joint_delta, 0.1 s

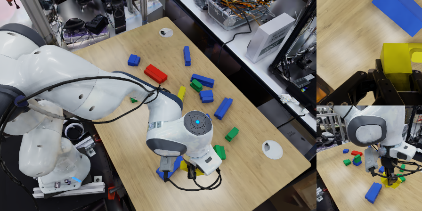R joints -14 -3 -12 -140 -1 142 2, 447 -223 153, 6 -5 -100, 46 89 -1, 32. Camera 244 -407 978, 19 50 -85, 94 -35 0

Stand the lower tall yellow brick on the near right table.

R470497489424464656603468
